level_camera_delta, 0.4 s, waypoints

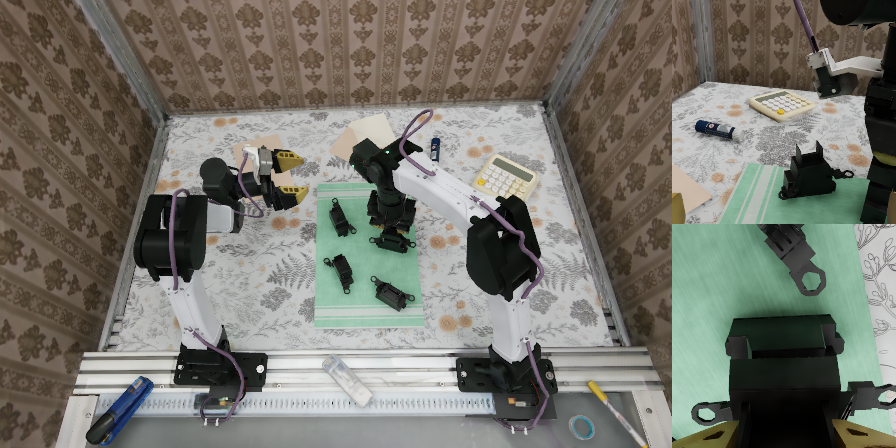R 84 841 446, 7 100 -1, 95 -7 -30, 31. L -120 764 540, 99 -4 16, 16 -4 -99, 77. Camera 943, -5 88 48, 100 5 0

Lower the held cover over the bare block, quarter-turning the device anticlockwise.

R503518499495500497469 L500499500501500501501
